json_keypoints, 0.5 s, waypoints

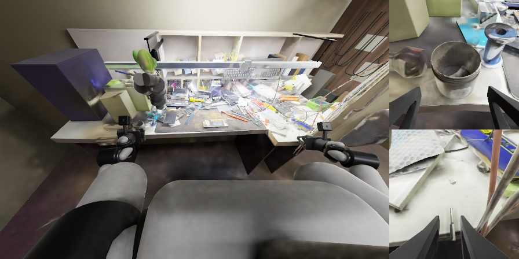R 451 -552 19, 84 -5 -54, -6 -100 0, 23. L 472 372 41, 90 10 -42, 11 -99 0, 73. Base. Camera 63 58 489, 69 -1 -72, 0 -100 2
{"right": {"points": [350.1, -545.5, 83.8, 452.2, -530.6, 19.0, 449.5, -573.6, 19.0]}, "left": {"points": [364.0, 360.1, 91.5, 477.6, 325.8, 41.6, 467.2, 418.4, 41.3]}, "base": [0.0, 0.0, 0.000]}

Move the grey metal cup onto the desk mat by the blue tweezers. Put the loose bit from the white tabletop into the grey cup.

{"right": {"points": [356.1, -548.9, 78.1, 457.8, -531.3, 13.1, 456.2, -574.4, 13.3]}, "left": {"points": [401.1, 362.8, 80.4, 514.8, 328.3, 30.7, 504.4, 421.1, 30.3]}}
